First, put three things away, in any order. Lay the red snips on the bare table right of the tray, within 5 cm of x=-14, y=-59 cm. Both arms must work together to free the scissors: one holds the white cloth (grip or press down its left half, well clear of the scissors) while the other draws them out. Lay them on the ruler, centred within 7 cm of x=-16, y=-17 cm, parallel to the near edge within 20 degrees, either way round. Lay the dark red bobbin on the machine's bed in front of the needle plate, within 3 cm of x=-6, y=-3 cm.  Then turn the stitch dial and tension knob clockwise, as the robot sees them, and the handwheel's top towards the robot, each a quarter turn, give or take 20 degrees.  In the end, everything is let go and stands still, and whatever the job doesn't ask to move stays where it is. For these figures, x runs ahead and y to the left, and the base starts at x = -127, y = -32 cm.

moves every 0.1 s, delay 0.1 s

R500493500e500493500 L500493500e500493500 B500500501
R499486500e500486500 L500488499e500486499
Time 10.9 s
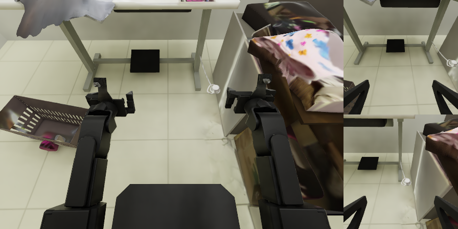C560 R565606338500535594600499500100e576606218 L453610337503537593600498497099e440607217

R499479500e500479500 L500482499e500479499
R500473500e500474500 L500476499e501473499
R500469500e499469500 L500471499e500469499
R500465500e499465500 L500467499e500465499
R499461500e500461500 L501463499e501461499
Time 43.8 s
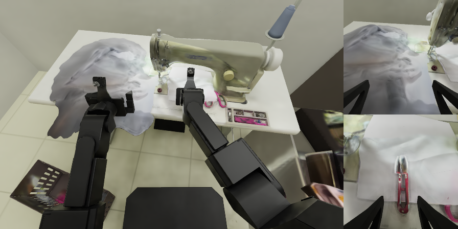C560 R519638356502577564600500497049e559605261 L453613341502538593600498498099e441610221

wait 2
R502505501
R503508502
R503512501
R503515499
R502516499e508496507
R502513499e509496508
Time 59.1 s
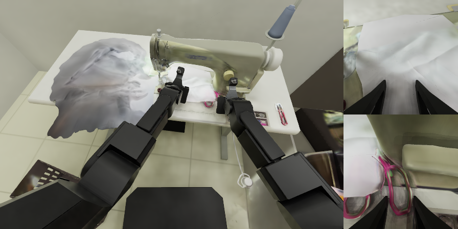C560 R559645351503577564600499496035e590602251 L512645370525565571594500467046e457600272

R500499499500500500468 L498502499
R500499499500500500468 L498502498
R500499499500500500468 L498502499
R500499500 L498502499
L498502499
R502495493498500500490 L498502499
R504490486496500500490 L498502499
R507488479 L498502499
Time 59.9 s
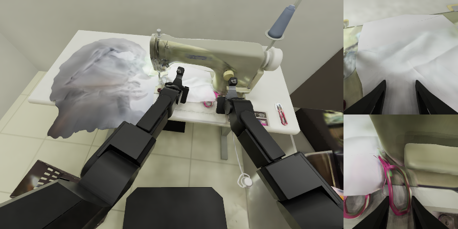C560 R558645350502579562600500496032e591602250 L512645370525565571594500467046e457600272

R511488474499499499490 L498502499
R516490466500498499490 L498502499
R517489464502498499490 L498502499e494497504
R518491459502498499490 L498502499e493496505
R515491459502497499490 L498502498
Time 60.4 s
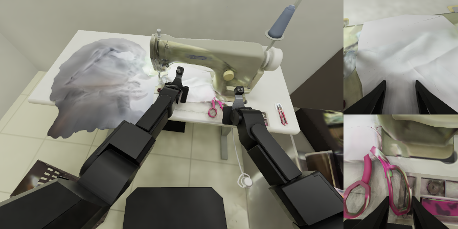C560 R562643335501581559600500498032e597602239 L512645370525565571594499467046e457600273

R517489467502496499490 L499502498
R518489474502494500490 L499502498
R519489486502486499490 L499502498
R518490493502479499490 L499502498
R521491500503477498490 L499502498e495497504
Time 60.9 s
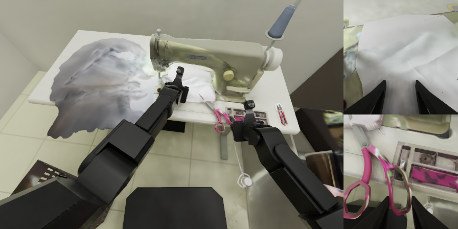C560 R567642321489580558599503515032e609596226 L511645370525565571594500467046e456599274

R523493502502478497490 L499502498e494496505
R523498505501478497490 L499502498
R522497511502478497490 L500502498
R515498512501479497490e519477524 L502493501
R510499512500480497490 L504483504
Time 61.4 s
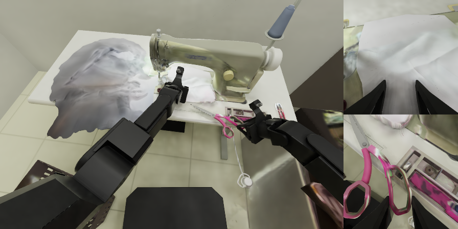C560 R570640321466578553585502552032e624583231 L511645370525566571594500467046e454598275

R495498517501484498490 L500473498502498497500
R486496522501486499490 L497462493506497493500
R466494527502485500490 L495459488512493486500e485514472
R450496531502485501490 L494462486515489481500e491517464
R443497528502484502490 L492465485516488481507
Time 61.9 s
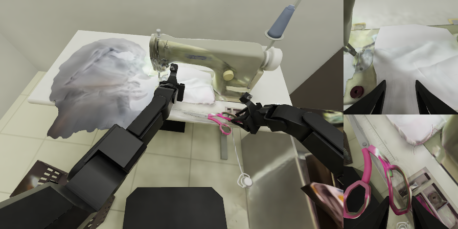C560 R562639330451578539563500578032e623580247 L506637367523560577597493476046e450601269

R451498526502485501490 L491464486515487479507
R469503522500493500490 L492464489515487479507
R478507521 L492464492515487479500
R483511514 L495466495514490478506
R485512512 L496467497514492476505e506504481
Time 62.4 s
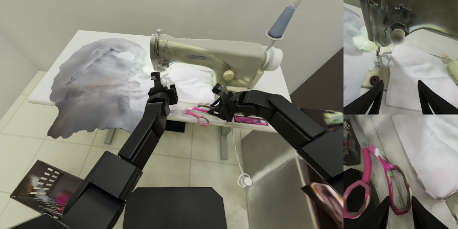C560 R541640339443576531548501587032e611585263 L498627361519533592594467493055e449608252

R494509510 L492469503514492476506e504502488
R499506507 L492471506514493478500
R503503504 L490476507513492478506
R502500503 L492482506512492478500
R500498503501500499514 L499491502506495486500
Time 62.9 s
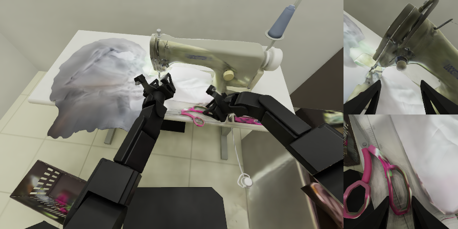C560 R538644341443577530549501587032e607587266 L493617363516506599578438491062e451609247

R500498503501500499514 L502496500501498495500e504499500
R500498503501500500513 L503492499e500499501
R500498503 L506489499
R500499502 L504488500503500499500
L504488500503500498500
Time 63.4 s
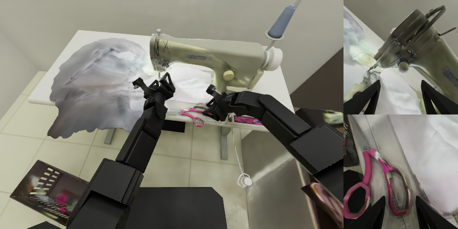C560 R538644342443576531549500587045e607587266 L492617364512501599571430492064e452609247

L504490500
L504491500
L502493500
L502496500
L502498500
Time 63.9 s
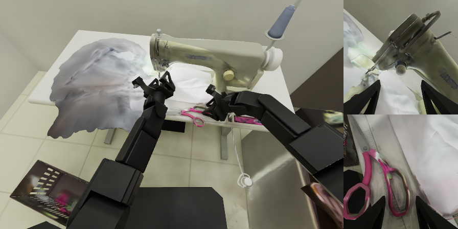C560 R538644342444576531549500587045e607587266 L492615364512499599570430491064e452609247

L501498500
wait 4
R504488497501504502500
R507477494503509504500
R507468491507511505500
R512469489510511504500
R512472495516511501508
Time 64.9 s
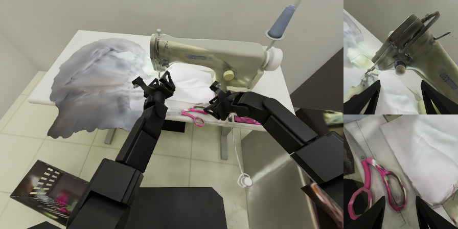C560 R540638342446572543561498579045e609589259 L492615364512499599570429491064e452609247

R512474499521511499508
R509477498520510499511
R511479498520511498507
R509478500521511500509
R506479500521511501506
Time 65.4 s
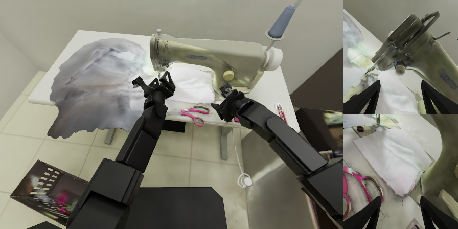C560 R548628345463553577575469558059e610593246 L492615364512499599570429491064e452609247

R503482500519511500509
R503484501519512500506
R506483505517512496506
R508488507513513492500
R511491511512515489506
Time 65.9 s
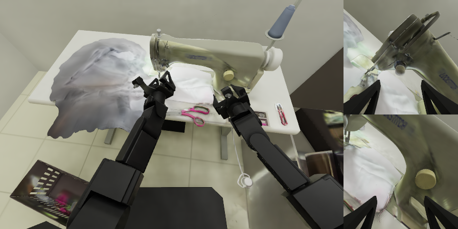C560 R552618349484521596581448525070e601599239 L492615364512499599570429491064e452609247

R510496512511515488500
R507497514510514488505
R507494517511514488500
R504498512506508494500e480505509
R501505505
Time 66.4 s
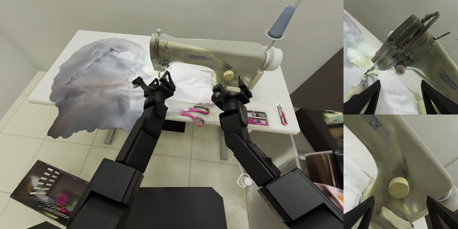C560 R556613356511499599570429492077e590604243 L492615364512499599570429491064e452609247

R506503499
R507502499
R505502499
R505501499
R504501499
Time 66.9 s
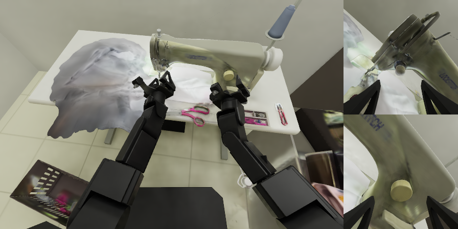C560 R556613357512499599570429491077e588605244 L492615364512499599570429491064e452609247

R503501498
R502501498
R501501498
hold
hold
hold
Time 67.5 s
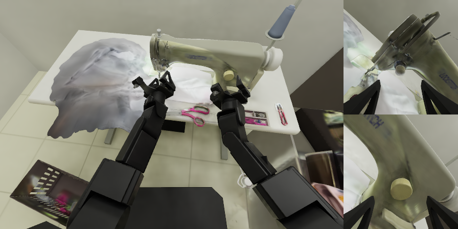C560 R556614356512500599570429491077e588605244 L492615364512499599570429491064e452609247

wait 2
R502499507 L501500508
R504500512 L502500514
R505500514 L502501515
R504496516 L500499515
R502493515 L499501512e493494517
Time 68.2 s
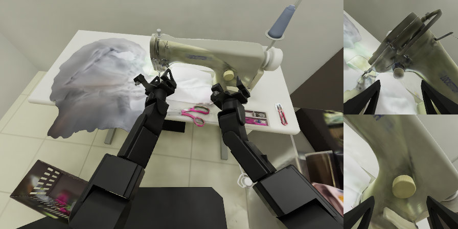C560 R557616358512501599570429492077e588605245 L493615367513499599570429490064e453609250

R501495514 L499503511e492494516
R500496510 L501500508500501503500
R500496510 L494502509
R500495512 L495503509
R500494514 L495502511
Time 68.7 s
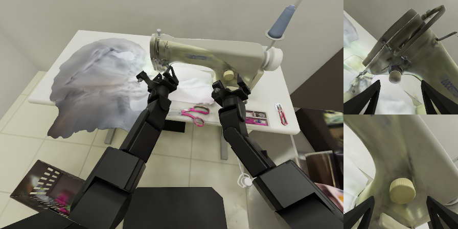C560 R559616361512501599570429492077e588604247 L495614370512499599569428491064e453607255

R499493513 L496501510e491494514
R498494509 L496501506e491495510
R497495506 L496501504500501504500
R496495505 L493502503
R496495505 L494501503
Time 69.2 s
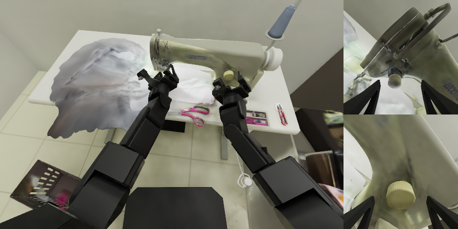C560 R559616363512501599569428492077e588604249 L496614373512499599568427491064e451606258

R496495504 L494501503
R498497503 L495501502
R499498501 L496501502
L498500501
hold
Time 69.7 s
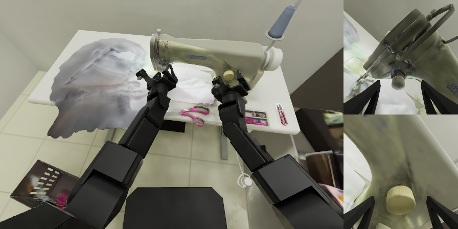C560 R559615364512500599570429491077e587604250 L494615373512499599569429491064e451606258

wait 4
R500499500500500500494 L500499500500500500494
R500499500500500500494 L500499500500500500494
R500499500500500500488 L500499500500500500488
R500499500500500500488 L500499500500500500488
R500499500500500500488 L500499500500500500488
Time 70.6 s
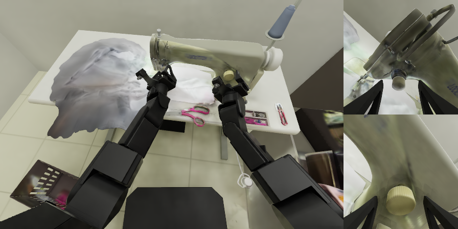C560 R559615364512500599570429491064e587604250 L494615373512499599570429491052e450606259

R500499500500500500488 L500499500500500500488
R500499500500500500488 L500499500500500500488
R500499500500500500488 L500499500500500500488
R500499500500500500488 L500499500500500500488
R500499500500500500488 L500499500500500500488
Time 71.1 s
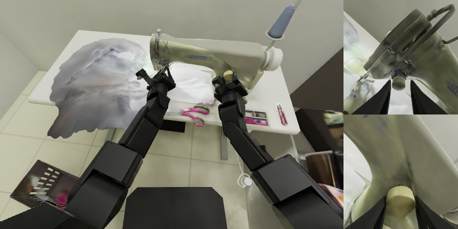C560 R559615364512500599570429491041e587604250 L494615373512499599570429491028e450606259

R499499500500500500488 L500499500500500500488
R500499500500500500494 L502498500501500500489
R499499500500500500494 L501498500501500500494
R499499500500500500494 L502498500500501499494
R499499500502500512504 L502498500502500511494
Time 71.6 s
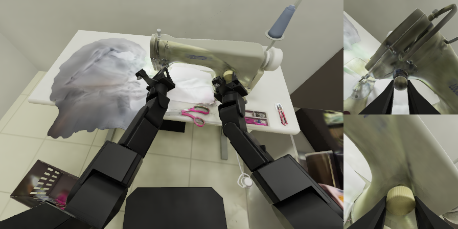C560 R559615364512500599570429491040e586604250 L494615373512500599570429491021e450606259

R499499500503500524500 L501498500504500523504
R500498500504501537500 L502498500504501536500
R501498500506501546500 L503497500505501546500
R501498500507501550500 L503497500506501549500
R502498500506501552500 L504498500507502551500
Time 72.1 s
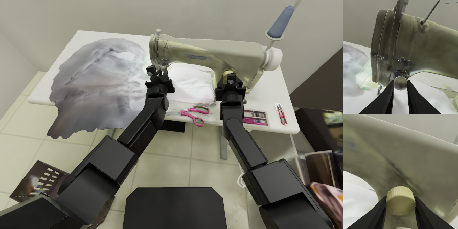C560 R558615365512499599598483488040e579607246 L493615373511500599598484489021e444603264

R503497499506501551500 L504499500507502551500
R503497499507501550500 L504500500507502550500
R503498499505501540500 L504500500505502540500
R504498499504502530500 L504500500504501530500
R504498499502502516500 L503499500502501516500e498495506
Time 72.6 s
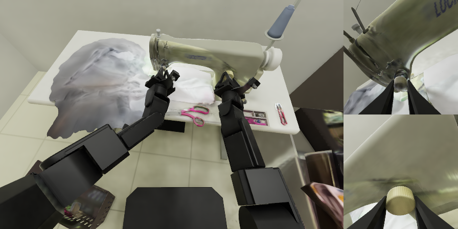C560 R558615365512500599580560491040e567610241 L493615373512500599580560491021e437595275

R503499499500501503500 L502500500500501504500
R502498500
R501498500
R501497500
R501497500
R501497500
R501497500
R501497500500500499517 L500500500500500498514
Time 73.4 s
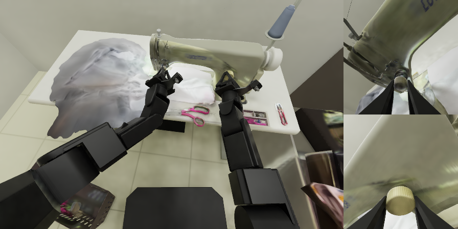C560 R558615365512500599570571491040e564611241 L494615373513499599569572492021e436594277

R501497500500500499517 L500500500500500498513
R502497500501500499512 L500500500499499499509
R501497500
R502498500
R502498500
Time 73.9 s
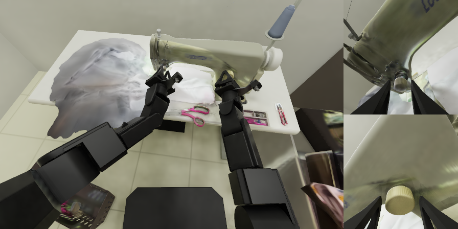C560 R558615365512500599570571491055e564611240 L494615373513500599570571491032e436594277

R500498489 L499499491
R498497478 L498500482
R504494469498500504500 L496501472499500497500
R509497465495500508500 L490504468497500496500
R522489475494501515511e509500475 L488502469494500490500
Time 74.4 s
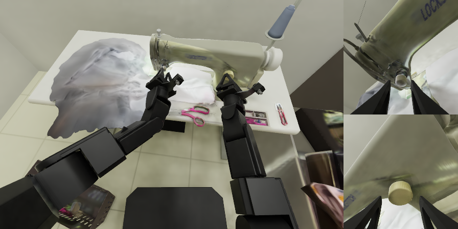C560 R559614358511503599569571490055e565611235 L494614368512500599572568492032e434596273

R531482485492501519511e513498488 L489498473493500485500
R538476491492501517513 L489493475493499482500
R545476491493502518508 L487493476492499482500
R542476493493502518512 L487494477493499483500
R544474496493502517508 L487494479493499485500
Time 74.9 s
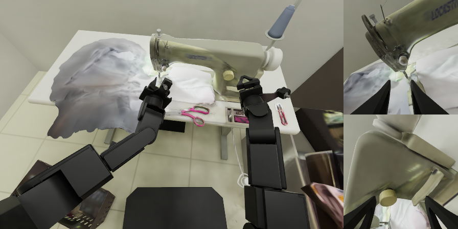C560 R572613351506528596540587472074e568611230 L489614356512510599589544485032e427599262

R543471497494502518511 L492495486496500492500
R543473497493502517508 L495496493
R540476498492501517512 L496499498
R539477501492501517508 L496501498
R537479505492501516510 L496501498
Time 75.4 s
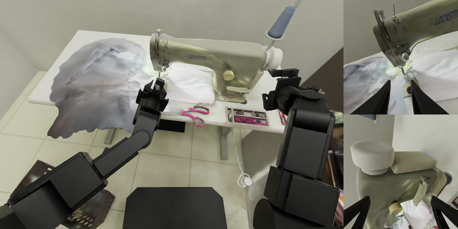C560 R589607349493547588508588453092e577608240 L488612352513513598593533484032e424600258

R535483507491501515506 L496501498
R534492513485498512500 L496501498
R536497518481496509500 L498501498
R534498527479494507500
R528502531478493508500
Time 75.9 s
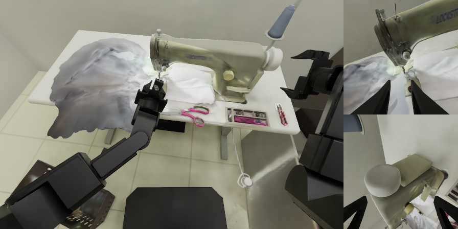C560 R604600354477563574490574434099e597597257 L487613352513513598593534483032e424600257

R520508531478494509500
R518512527477496508500
R507514524480498507500
R501514521482499505500
R498512509489500504500
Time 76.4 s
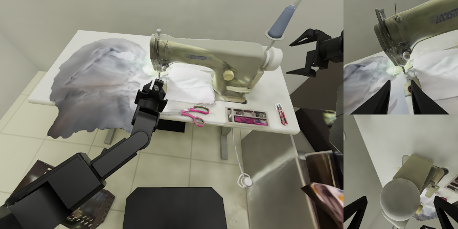C560 R609599370462578549490550414099e612573279 L487613352513513598593534483032e423600257

R501511500494501502500
R501510496
R501509496
R501507496
R500506496
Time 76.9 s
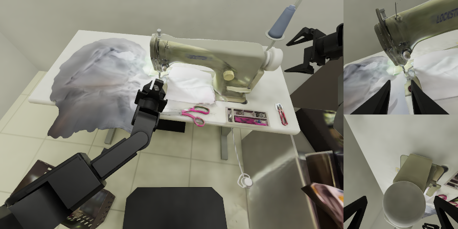C560 R609600372461581544489544411099e612567284 L487613352513513598593534483032e424600257

R501505497
R500505497
R500504497
R500502498
hold
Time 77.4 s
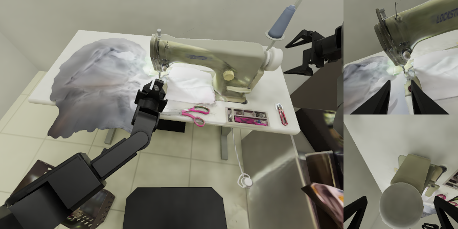C560 R609602371460581543488542410099e612568284 L487613352513513598593534483032e424600257

R500498501
R500498501
R500498501
R500498500
R500498500
R500498501
R500498501
hold
R500498500
hold
R500498501
R500498501
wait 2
R493501502
R487502505
R484501506
R482501506
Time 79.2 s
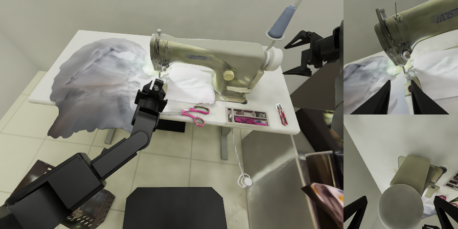C560 R608603372461581543488542410099e611568284 L487613352513513598593534483032e423600257

R487500505
R489499504
R491499503
R491499503
R491499504
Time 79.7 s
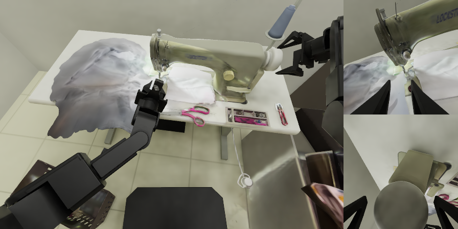C560 R603604373460581543488542410099e608570285 L487613352513513598593534483032e423600257

R488499504
R489499504
R493497503
R496497502
R497496502
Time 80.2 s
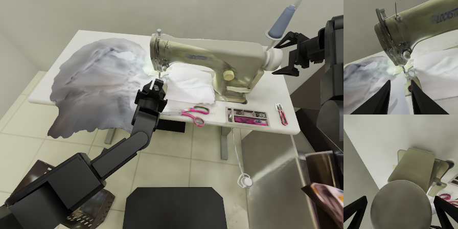C560 R601605374459581543488541410099e606571286 L487613352513513598593534483032e423600257

R497496501
R497496501
R497496502
R497498501
R497499500
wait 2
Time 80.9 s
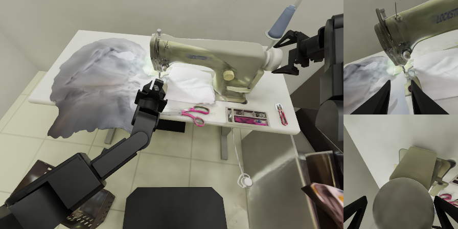C560 R600604374460580544488543410099e606571286 L487613352513513598593534483032e423600257

hold
hold
hold
R500499500500500500494
R500499500500500500494
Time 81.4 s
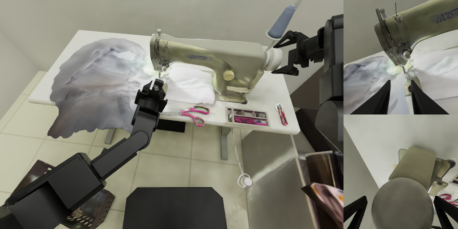C560 R600605374460581543488543410098e606571286 L487613352513513598593534483032e423600257

R500499500500500500488
R500499500500500500488
R500499500500500500488
R500498501501500500488
R500498501500500500494
